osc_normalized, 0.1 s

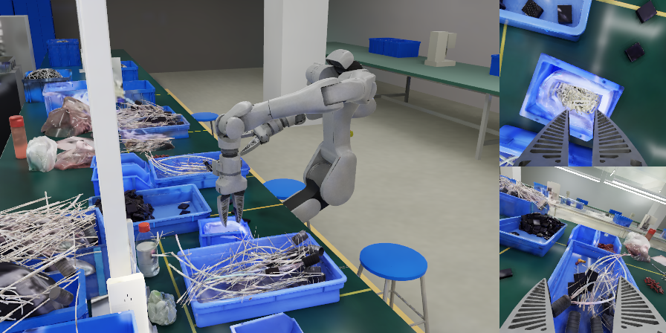R 359 -271 172, 92 -4 -39, 9 -95 30, 118. L 573 318 101, -1 1 -100, -98 -22 0, 44. Camera 1009 1682 821, -33 -88 -34, -94 35 0

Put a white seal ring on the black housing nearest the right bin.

[0.000, 0.000, 0.000, 0.000, 0.000, 0.000, -0.97, 0.000, 0.000, 0.000, 0.000, 0.000, 0.000, 0.27]
